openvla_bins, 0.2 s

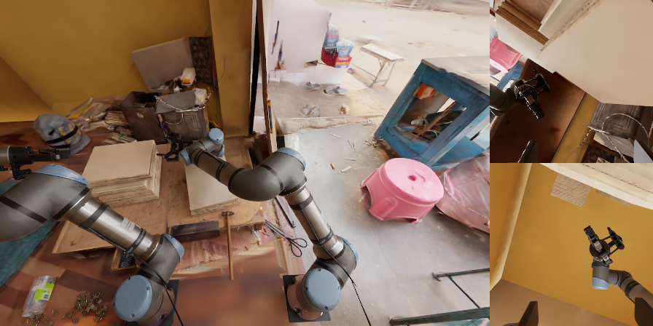R -427 -84 946, -97 -6 -25, 2 96 -29, 88. L -773 -39 856, 79 -6 61, -61 -22 76, 88. Camera 962, 1 -65 -76

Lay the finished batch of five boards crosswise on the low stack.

128 128 128 128 128 128 255 108 140 141 101 140 87 255
